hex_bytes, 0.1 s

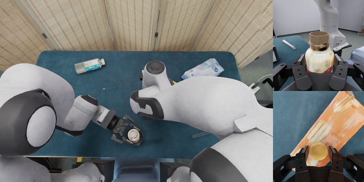R 59 793 294, 0 100 0, 98 0 18, 44. L -26 753 82, 86 18 -48, -49 0 -87, 60. Camera 867, -2 92 39, 100 2 0

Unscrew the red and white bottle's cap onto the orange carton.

7FF80878780080080038480480279280080080000A
